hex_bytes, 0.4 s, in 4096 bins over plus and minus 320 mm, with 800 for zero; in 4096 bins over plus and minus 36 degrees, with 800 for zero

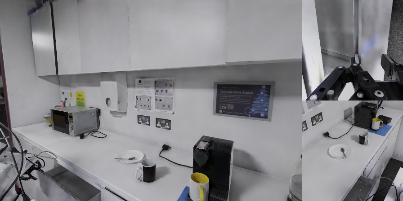R -777 640 953, 32 81 48, -46 58 -67, 43. Camera 559, 0 12 99, 100 0 0

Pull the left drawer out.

7FE8D6776771812806824
